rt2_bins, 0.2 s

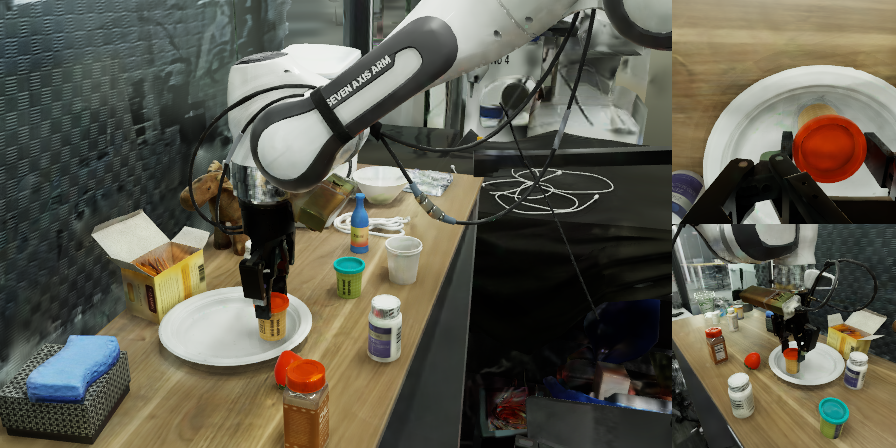R 584 -96 62, -1 0 -100, 7 100 0, 51. Camera 286 742 569, 22 -89 -40, -97 -24 0

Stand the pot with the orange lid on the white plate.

0 128 128 128 128 128 128 222
